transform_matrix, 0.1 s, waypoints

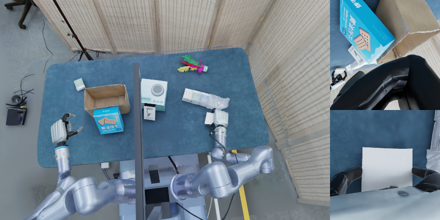R 359 -344 44, 15 32 -94, 96 -28 6, 70, tips 1 93 119, -8 152 133, -18 82 83, -34 84 72, -50 83 64. L 337 378 235, 55 -64 -53, 83 46 31, 56, tips 0 91 121, 17 140 142, 23 81 92, 35 84 69, 52 85 62. Camera 0 -44 1230, 35 -2 -94, -8 -100 -1
right matrix: 0.239 0.959 0.153 0.359 0.908 -0.276 0.316 -0.344 0.345 0.064 -0.936 0.044; gripper: 0.070; thumb: 0.001 0.093 0.119; index: -0.008 0.152 0.133; middle: -0.018 0.082 0.083; ring: -0.034 0.084 0.072; little: -0.050 0.083 0.064
left matrix: -0.043 0.831 0.554 0.337 0.611 0.460 -0.644 0.378 -0.790 0.311 -0.528 0.235; gripper: 0.056; thumb: 0.000 0.091 0.121; index: 0.017 0.140 0.142; middle: 0.023 0.081 0.092; ring: 0.035 0.084 0.069; little: 0.052 0.085 0.062

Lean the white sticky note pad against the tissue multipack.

right matrix: 0.104 0.987 0.124 0.367 0.959 -0.133 0.252 -0.330 0.265 0.093 -0.960 0.054; gripper: 0.024; thumb: 0.001 0.092 0.120; index: -0.008 0.153 0.133
left matrix: -0.042 0.839 0.543 0.338 0.614 0.450 -0.649 0.379 -0.789 0.305 -0.534 0.235; gripper: 0.062; thumb: 0.000 0.092 0.120; index: 0.017 0.139 0.142
